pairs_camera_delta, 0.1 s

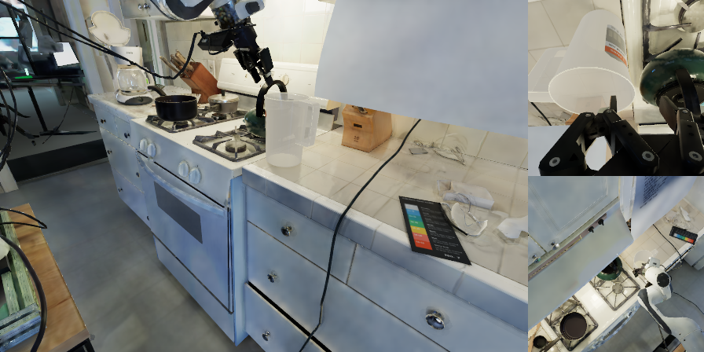R -2 -281 758, 41 64 65, -59 -36 72, 57. Camera 354, 2 -88 -47

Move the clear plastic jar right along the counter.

position x=+14 y=+20 z=+24 rotation rx=-0.2 ry=-0.1 rz=-0.2 grip=-1
